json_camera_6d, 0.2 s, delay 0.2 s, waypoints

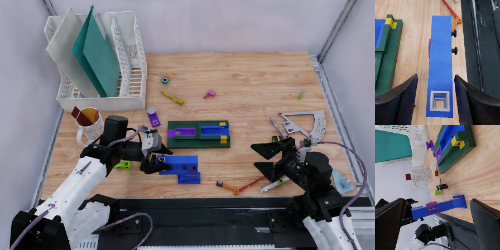R 227 97 868, -53 -49 69, 25 69 68, 83. L -57 108 842, 96 12 26, 3 85 -52, 43. Camera 920, -1 -53 -85
{"right": {"position": [0.227, 0.097, 0.868], "rotation": [0.808, -0.537, 0.241, 0.255, 0.688, 0.680], "gripper": 0.083}, "left": {"position": [-0.057, 0.108, 0.842], "rotation": [0.283, -0.504, -0.816, 0.029, 0.855, -0.518], "gripper": 0.043}}

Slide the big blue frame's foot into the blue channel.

{"right": {"position": [0.227, 0.097, 0.868], "rotation": [0.808, -0.537, 0.240, 0.255, 0.688, 0.680], "gripper": 0.083}, "left": {"position": [-0.052, 0.110, 0.837], "rotation": [0.255, -0.511, -0.821, 0.018, 0.852, -0.524], "gripper": 0.043}}
